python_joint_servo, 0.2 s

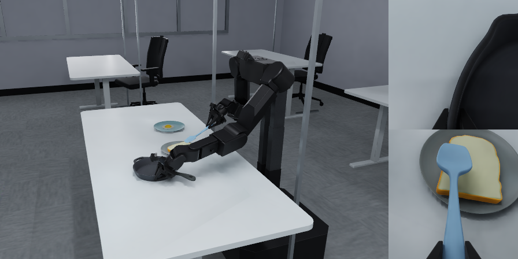R joints 11 16 44 -134 17 -19 71, 261 -69 123, 75 19 -63, 36 -92 16, 16. L joints 42 -2 26 46 -2 -26 -52, 650 255 21, 63 -25 -74, -9 -96 25, 8. Camera 971 1696 796, -31 -89 -34, -94 33 0
right.servo_j([0.199, 0.272, 0.773, -2.343, 0.304, -0.339, 1.236])
right.gripper.move(0.016)
left.servo_j([0.740, -0.032, 0.453, 0.796, -0.041, -0.452, -0.900])
left.gripper.move(0.008)

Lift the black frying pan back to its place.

right.servo_j([0.109, 0.224, 0.765, -2.273, 0.263, -0.321, 1.255])
right.gripper.move(0.000)
left.servo_j([0.741, -0.031, 0.453, 0.799, -0.041, -0.451, -0.893])
left.gripper.move(0.000)
